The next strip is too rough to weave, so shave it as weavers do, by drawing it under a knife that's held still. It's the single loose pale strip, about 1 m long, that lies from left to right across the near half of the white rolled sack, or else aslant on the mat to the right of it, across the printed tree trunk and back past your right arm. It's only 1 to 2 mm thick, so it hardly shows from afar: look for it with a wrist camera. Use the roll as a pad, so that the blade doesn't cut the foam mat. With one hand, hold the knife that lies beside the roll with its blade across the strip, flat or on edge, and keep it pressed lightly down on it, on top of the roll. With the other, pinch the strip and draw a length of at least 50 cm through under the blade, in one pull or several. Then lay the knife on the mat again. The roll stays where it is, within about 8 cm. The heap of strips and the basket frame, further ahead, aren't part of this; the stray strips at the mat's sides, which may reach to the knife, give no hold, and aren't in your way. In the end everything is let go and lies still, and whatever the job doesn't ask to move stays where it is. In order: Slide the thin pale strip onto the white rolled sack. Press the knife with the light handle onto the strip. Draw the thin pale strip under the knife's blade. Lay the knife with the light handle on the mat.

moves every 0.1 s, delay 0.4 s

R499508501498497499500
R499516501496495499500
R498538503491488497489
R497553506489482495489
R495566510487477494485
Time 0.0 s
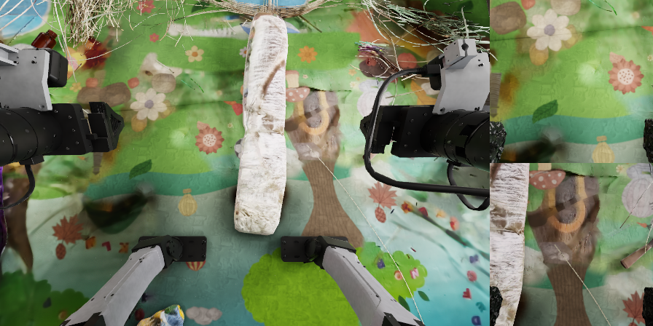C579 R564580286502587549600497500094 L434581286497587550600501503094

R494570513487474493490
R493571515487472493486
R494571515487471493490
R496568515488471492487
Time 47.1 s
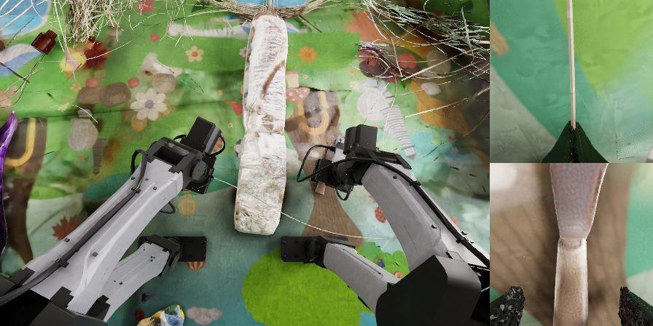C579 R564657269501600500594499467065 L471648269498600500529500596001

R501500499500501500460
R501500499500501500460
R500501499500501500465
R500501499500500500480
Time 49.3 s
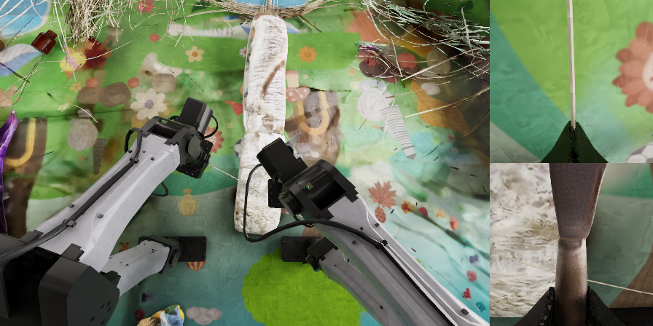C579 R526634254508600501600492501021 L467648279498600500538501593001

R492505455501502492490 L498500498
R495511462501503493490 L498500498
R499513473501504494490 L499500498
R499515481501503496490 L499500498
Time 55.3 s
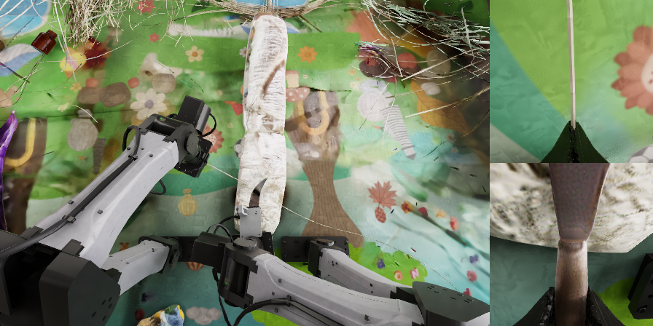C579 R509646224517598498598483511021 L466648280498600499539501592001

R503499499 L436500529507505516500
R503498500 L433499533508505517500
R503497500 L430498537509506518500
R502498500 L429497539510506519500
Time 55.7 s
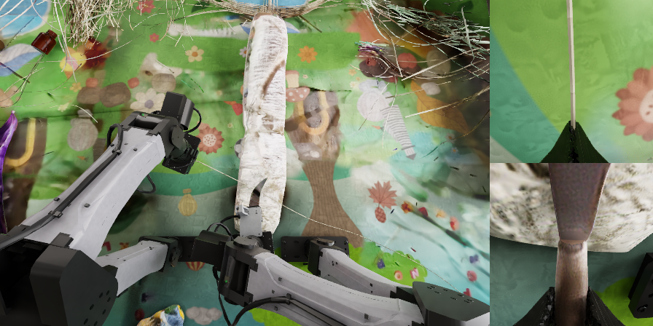C579 R509646224518598496598483511021 L457648283495600500536502593001

R502499500499500499490 L429496539510507520500
L428496540510506520500
L427495540510506520500
L426494542510505521500
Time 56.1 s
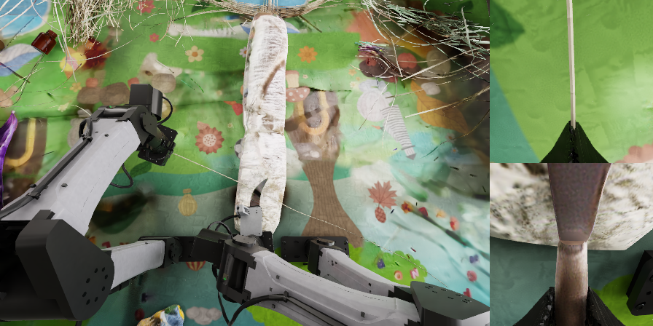C579 R510646224519598495598482510021 L438649289485599503535503594001

L425493542510505521500
R499500501499500501490 L424491543510505522500
L423490542510504522500
L423489542510504522500
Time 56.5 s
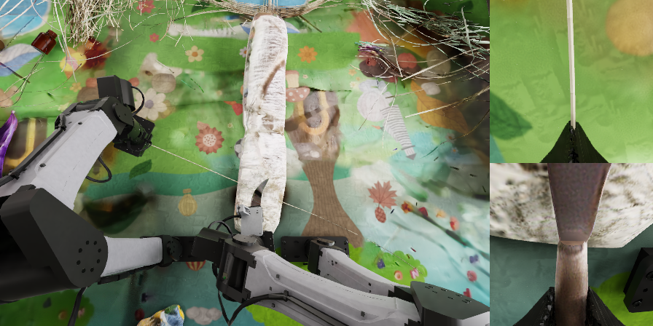C579 R510646223520598494598481510021 L418650297473596507536503593001

L422488542511503523500
L422488541511503523500
R499500501499500500490 L421487541511503523500
L421486541510502523500
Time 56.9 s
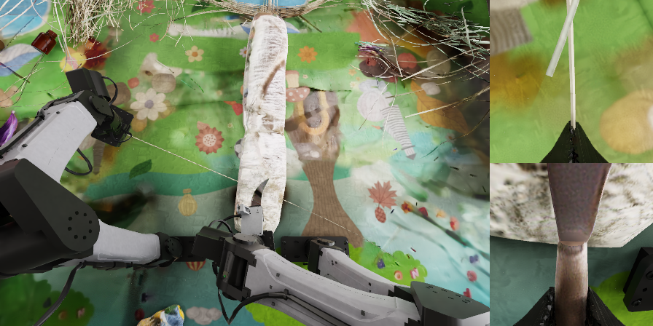C579 R510646223520598493598481510021 L399651306462592513538503593001

L421484541510502523500
L421483540511502523500
L422482539511501523500
L421482537510501523500
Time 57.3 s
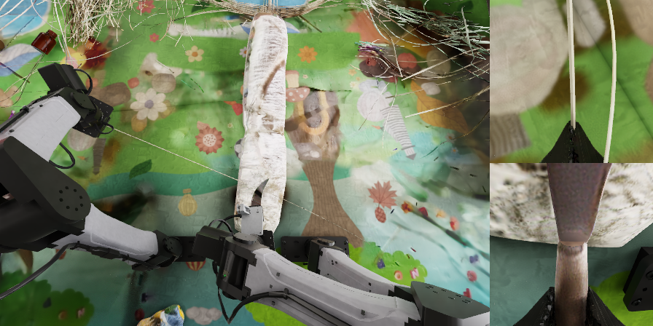C579 R510646224520598492598481510021 L379652315451585519539502592001

R499500500499500500490 L425482536510500523500
L428482534509500522500
L438482529509500520500
L446481526508500519500
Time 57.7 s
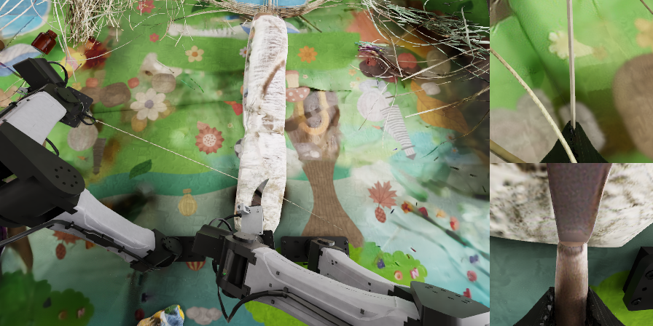C579 R510646224520598491598481510021 L358652324441577525540501592001

R499500500499500500490 L459482519507500516500
L468483517506500514500
L478484513505499512500
L483486511505499511500
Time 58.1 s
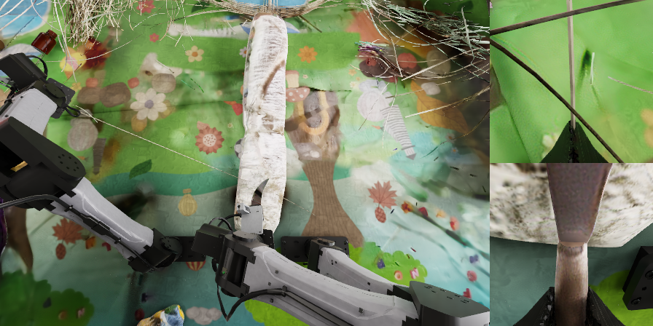C579 R510646224520597491598481510021 L340652333433568529540501591001

L486487509505499510500
L487488509505499509500
L487489508505498509500
L487489508505498509500
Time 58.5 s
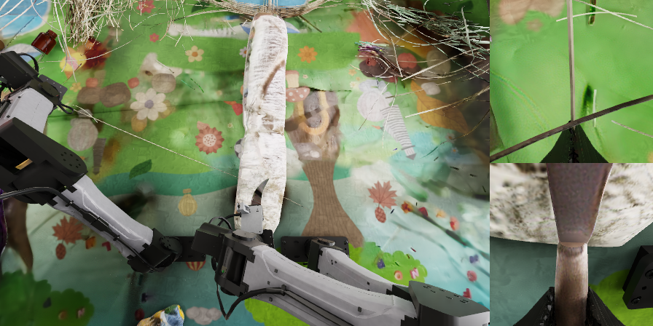C579 R510646224520597490598481510021 L334651336429564531541501591001

L489489508505499508500
L491488507505499506500
L493488507505500505500
L495490505504500504500
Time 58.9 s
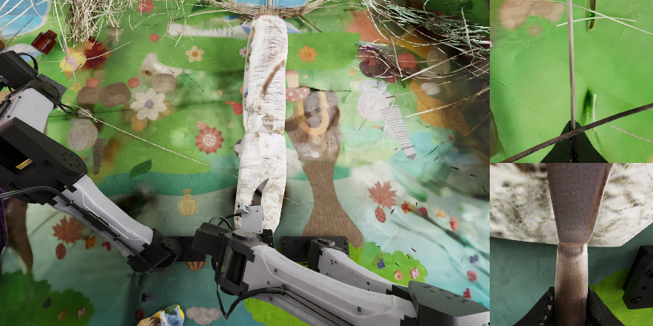C579 R510646224521597490598480510021 L333651336428562531541502591001

L497494503
L499498501
hold
L501502500
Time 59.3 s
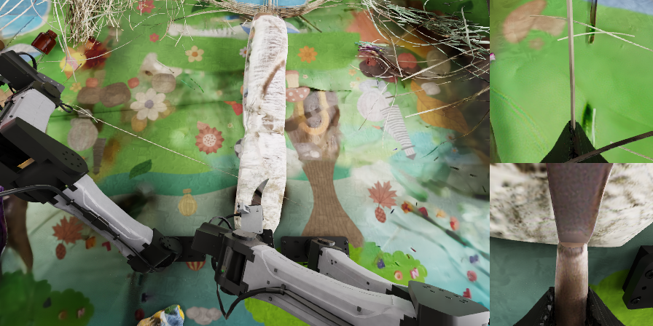C579 R510646224521597490598480510021 L331649338425558532540501592001

L502502499
L501502499
L501502499
L502502499
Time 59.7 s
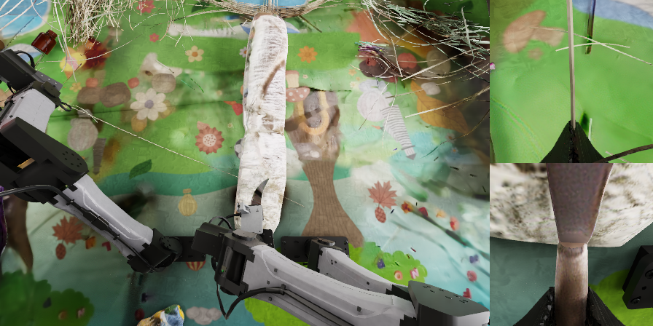C579 R510646224521597490598480510021 L330648338424555533540500592001

L501502499
L501502499
L502502500
L501502499
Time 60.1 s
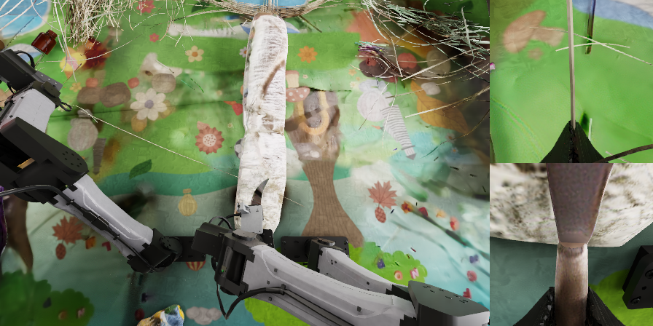C579 R510646224521597490598480510021 L330648338424555534540500592001

L501502499
R499491501500501501490 L502505499
R499482502500502502490 L502508499
R504467515500506503490 L503515499
R512455529502509503490 L504523498
R525462549503510503490 L504526498
R536474560503508502490 L504528499
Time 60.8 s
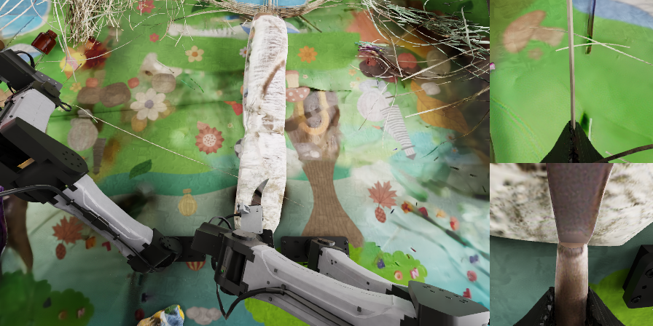C579 R510645223520597489598481510021 L330648338424555533540500592001

R545489565503505499490 L504522500
R545494567504502499490 L503516500
R547497565505500500490 L502510501500500500518
R550500563505500500490 L502508501500500500518
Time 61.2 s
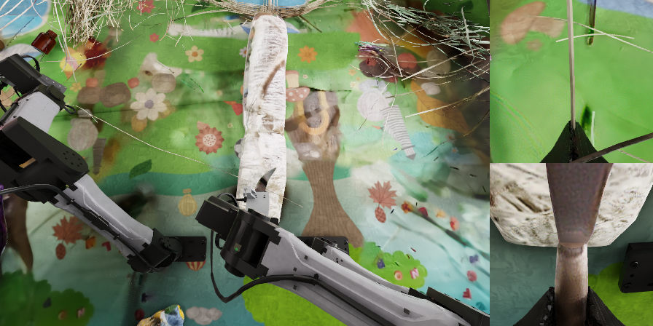C579 R511635234511598485599489496021 L330652338424556533540500592001

R557505557504500500490 L503508501500500499530
R560508555505500501490 L503508501500500499519
R563512552507499501490 L503507501500500500510
R565514551508499501490 L503507501
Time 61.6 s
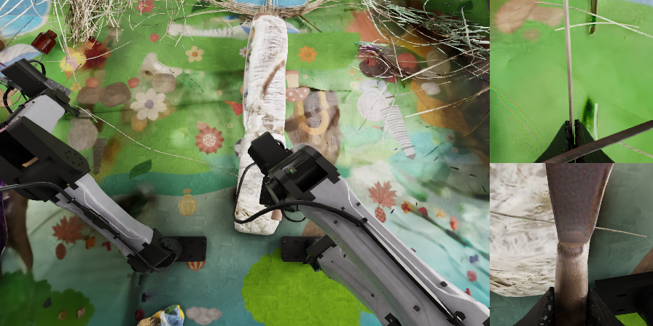C579 R526633254505599484598492481021 L331655338424556533540500592011

R556524544509500500490 L502507500
R548534540509501499490 L502506499
R530542530509500499490 L501503499
R517548521508500498490
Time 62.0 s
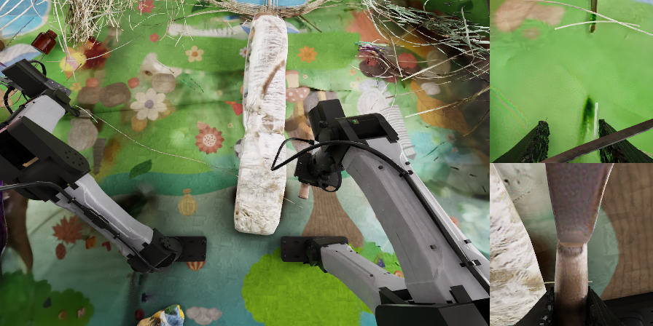C579 R546636267499598481595495470021 L331655338424556533540500592036

R507539512506499498490
R506528512506500497490
R505518514507500497490
R505514511506500497490
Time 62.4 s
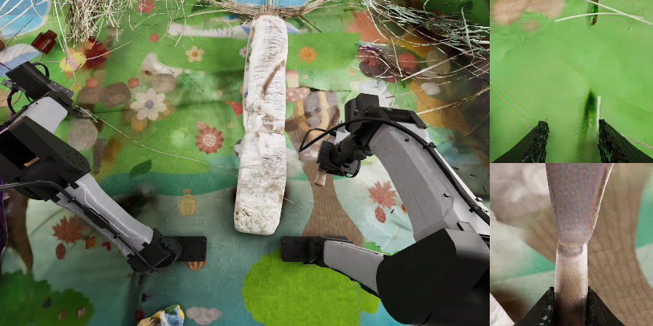C579 R560646275495599484594499466021 L331657337424556533540500592036

R505513507505500497490
R504512504503500497490
R504509504503501498490
R504508504503501498490
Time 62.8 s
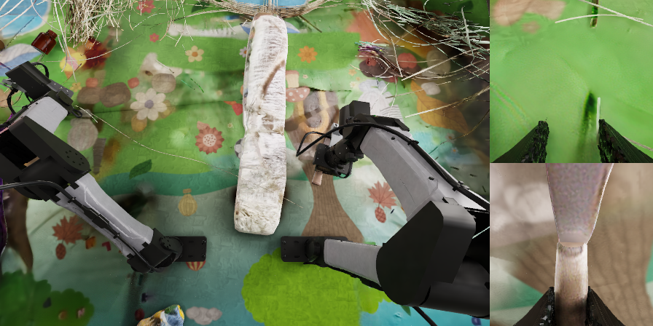C579 R560653276495599486594500466021 L331657337424556533540500592036

R504507503503500498534
R504507503502500498534
R504507502502501498526
R504505502
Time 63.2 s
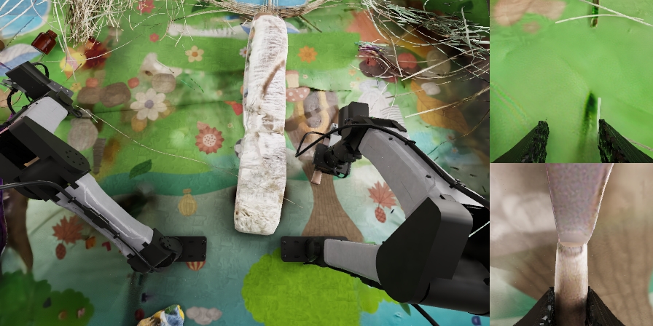C579 R560655277496599487594500466021 L331657337424556533540500592036

R503504501
R502502501
hold
hold
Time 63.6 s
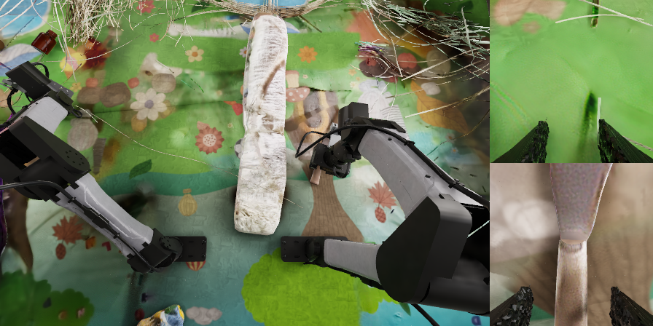C579 R561656277496599489594500466053 L331657337424556533540500592036

hold
hold
hold
hold
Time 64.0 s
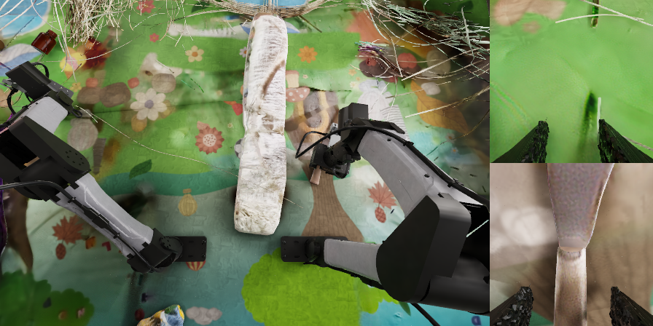C579 R561656278496599490594500466053 L331657337424556533540501592036

hold
hold
R500496499 L503494499
R500493499 L505488498
R500479498500499500507 L511469495500500500510
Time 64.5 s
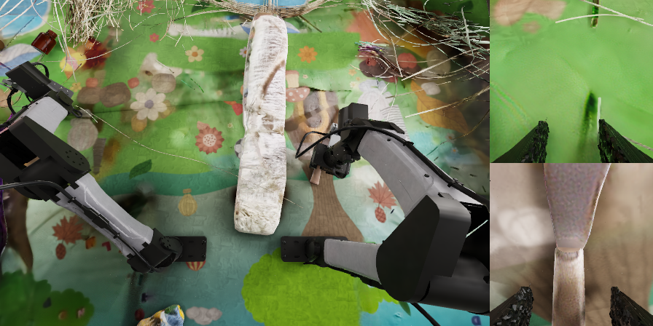C579 R561657278497599490594500466053 L331657337424556533540501592036

R500465496500499500507 L517449494501500500510
R500445494500500500509 L523433493501500500513
R500429494502500500506 L524419496502500501508
R500430490501499500507 L522421498503500502509
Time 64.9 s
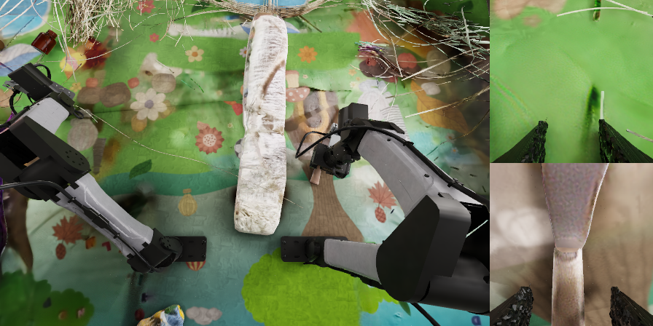C579 R561656278497599490594499466055 L331658336424557532540501592038

R500439484 L521433495502500501505
R499456481496499500500 L517456492500500500505
R499467482496499501500 L514472491
R499476486 L511482493
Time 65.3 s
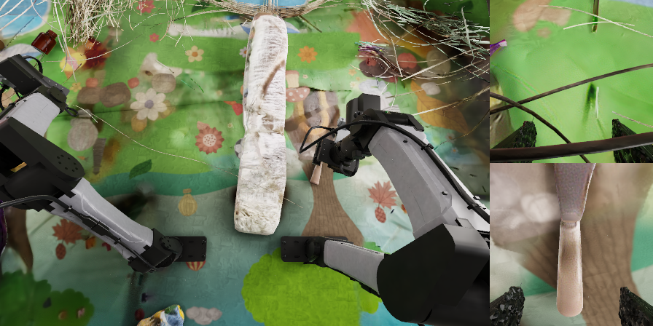C579 R562644279497600492594500466066 L337645334424557532540501592054

R499480491 L509483496
R499482495 L508480498
R500482497 L507478499
R500483498 L506477499
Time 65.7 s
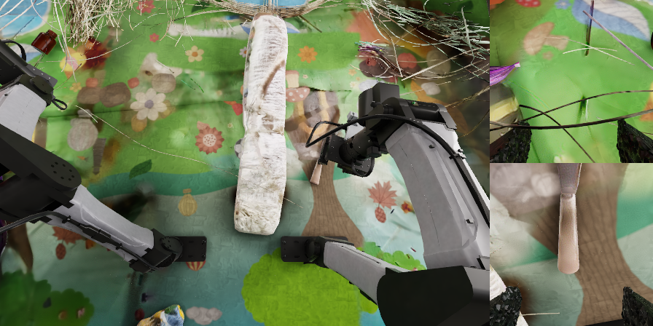C579 R561634276497599489594499465068 L340634333424556533540501592060

R500483499503499500500 L506477499
R500486499 L505479500
R499492498 L503484500
R499498498 L501494500
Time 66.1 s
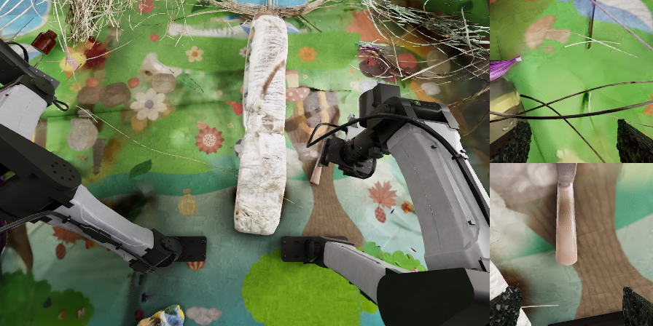C579 R561633274497599487594498465068 L340635332424557532540502592060

L500502499
L500504499
L499503500
L499503500
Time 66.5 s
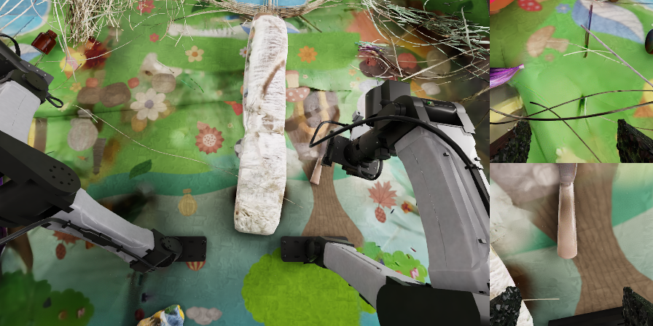C579 R561629274497599490594499465068 L342629332424555533540501592060

L499503501
L499502501
L499502501
L499502500
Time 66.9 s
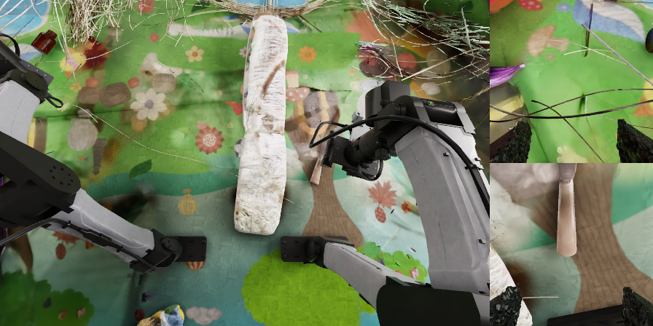C579 R561629274497599489594499466068 L342629332424556533540501592060

L499502501
L499502501
L499502500
L499502501
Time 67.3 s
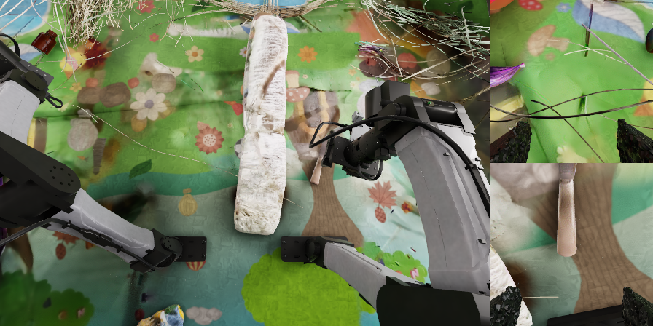C579 R561629274497599489594499466068 L342629332424556533540501592060

L499502501
L499502501
L499502500
hold
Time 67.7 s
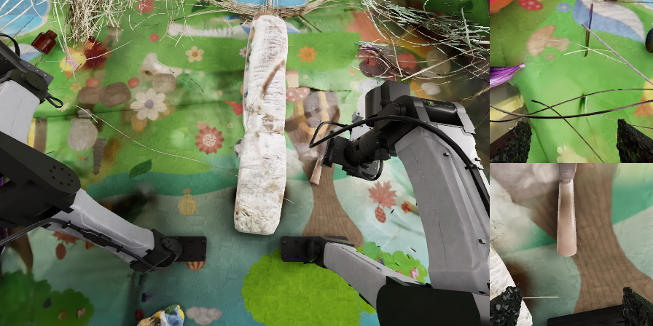C579 R561629274497599489594499466068 L342629332424556533540501592060

L499502501
L499502500
hold
hold
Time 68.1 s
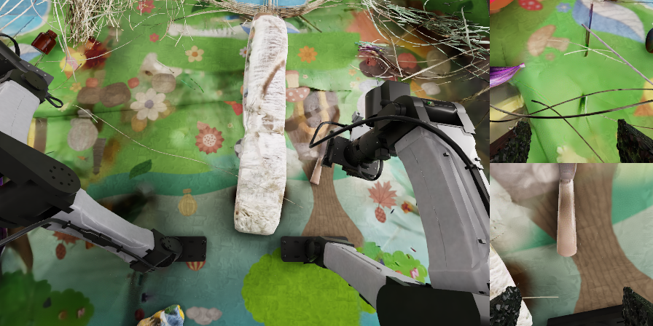C579 R561629274497599489594499466068 L342629332424556533540501592060

done
